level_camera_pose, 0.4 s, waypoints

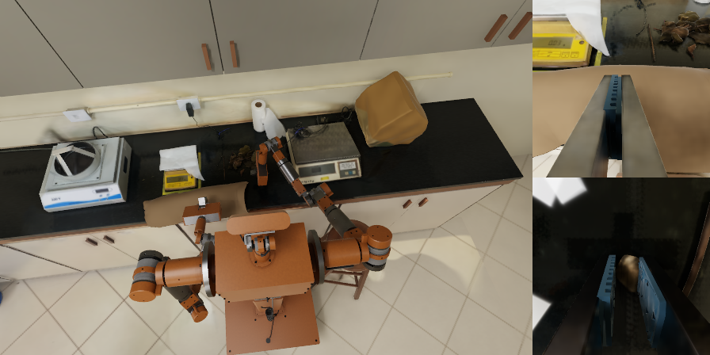R -65 1355 737, -9 100 -1, -9 0 100, 14. L -320 1229 556, -12 57 81, 99 1 14, 0. Camera 1369, -2 88 48, 100 2 0
R484839434491600499491500600014 L420807389488557581599501514000

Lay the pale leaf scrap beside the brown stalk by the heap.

R484839434491600499491500600027
